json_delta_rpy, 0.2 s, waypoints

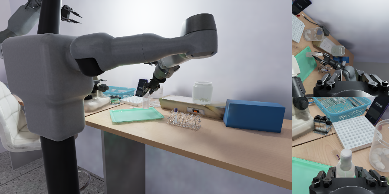R 488 -144 101, 33 64 -70, 88 -47 -1, 40. L 369 231 541, 32 -86 -41, 8 -40 91, 32. Camera -453 -680 336, 85 48 -22, 49 -87 0

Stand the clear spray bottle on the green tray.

{"right": {"position": {"x": 2.5, "y": -6.3, "z": 1.9}, "rotation": {"roll": 0.6, "pitch": -0.2, "yaw": -0.6}, "grip": 0.00}, "left": {"position": {"x": 0.1, "y": 0.2, "z": 0.1}, "rotation": {"roll": -0.1, "pitch": 0.0, "yaw": 0.1}}}
